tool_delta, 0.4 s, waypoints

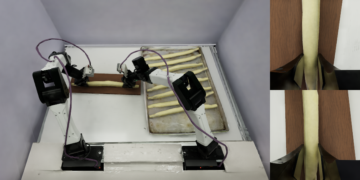R -67 815 511, -82 56 9, 9 -2 100, 27. L -291 816 516, 64 77 4, 6 1 -100, 27. Camera 859, 1 87 50, 100 -1 0

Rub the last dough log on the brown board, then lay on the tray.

R500497498501499502485 L501504501498500499485
